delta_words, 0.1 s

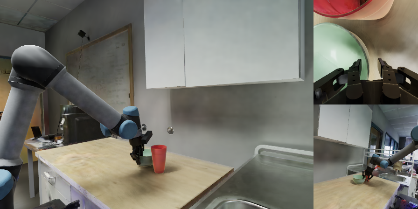R -101 333 968, 10 95 29, -32 31 -89, 32. Camera 386, 0 4 100, 100 2 0

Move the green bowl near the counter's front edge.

R right 0 tipaway 0 close 3
